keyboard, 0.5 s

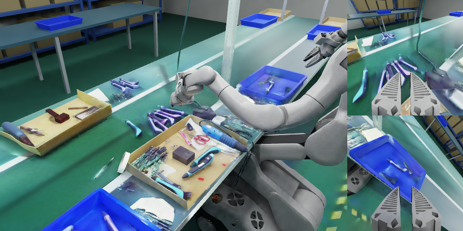R 789 597 1544, -36 82 45, 6 -46 88, 40. L 14 683 1192, -18 70 69, 97 0 25, 31. Camera 792, 0 53 85, 100 0 0

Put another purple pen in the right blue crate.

L> a71 r15 s78 q8 l1
